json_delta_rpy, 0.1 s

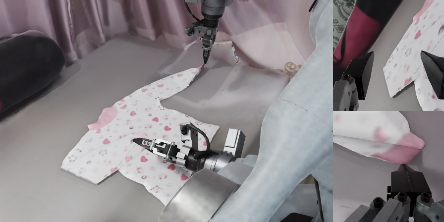R 472 -292 43, 6 1 -100, 21 -98 0, 0. L 408 201 86, 98 -4 -17, -16 -57 -80, 55. Camera 22 733 719, 40 -67 -63, -86 -51 0

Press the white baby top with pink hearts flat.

{"right": {"position": {"x": -5.3, "y": 12.3, "z": 14.7}, "rotation": {"roll": 0.7, "pitch": -1.0, "yaw": 1.5}}, "left": {"grip": 0.57}}
